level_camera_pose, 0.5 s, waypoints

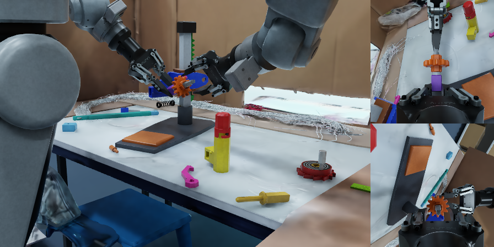R 12 122 888, -57 34 75, -57 -82 -6, 48. L -32 152 949, 71 69 -14, -59 47 -65, 20. Camera 272, 0 24 97, 100 -1 0
R503530472443534575443418494048 L492538487571569486441547435020

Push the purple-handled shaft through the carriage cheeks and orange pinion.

R503531472443534575443418494072 L492538487571569486441547435000
